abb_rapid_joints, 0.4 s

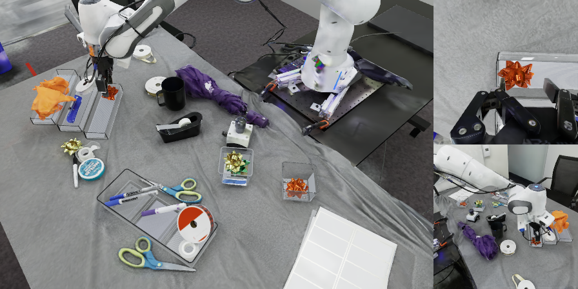R joints -32 61 -8 -66 9 135 -3, 633 -479 54, 10 -8 -99, 64 77 0, 67. Camera 898 481 852, -40 -48 -78, -77 64 0
MoveAbsJ [-31.9,61.4,-7.9,-66.2,9.0,134.7,-2.6], vmax, fine, tool0;
g_MoveTo 67.0;

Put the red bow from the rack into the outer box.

MoveAbsJ [-31.6,61.6,-8.3,-66.3,9.2,134.8,-2.5], vmax, fine, tool0;
g_MoveTo 66.7;
